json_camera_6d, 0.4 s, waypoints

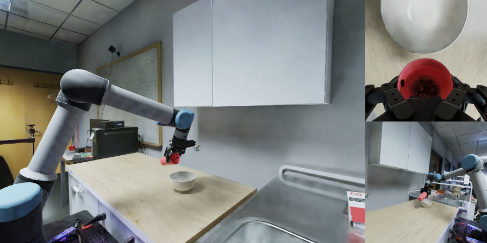R -56 219 1006, -28 90 32, -69 4 -72, 67. Camera 579, 0 -100 -5
{"arm": {"position": [-0.056, 0.219, 1.006], "rotation": [0.664, 0.425, -0.615, -0.693, 0.040, -0.720], "gripper": 0.067}}

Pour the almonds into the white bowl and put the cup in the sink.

{"arm": {"position": [-0.050, 0.234, 1.001], "rotation": [0.572, 0.633, -0.522, -0.693, 0.032, -0.720], "gripper": 0.027}}
